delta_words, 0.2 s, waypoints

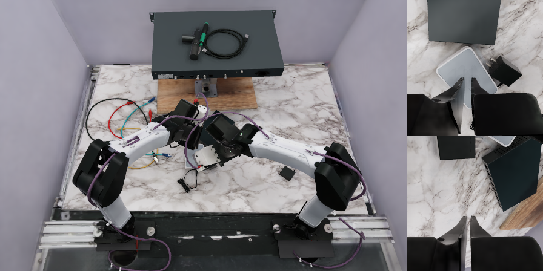R 89 861 426, -22 93 29, -46 -36 81, 5. L -30 886 460, 41 84 36, 83 -18 -53, 11. Camera 965, 0 87 49, 100 0 0

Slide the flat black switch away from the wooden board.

R left 23 up 10 away 1 tipnear 4 cw 21 tipleft 18 close 5 L right 17 up 30 away 34 tipaway 16 cw 7 tipright 7 close 11
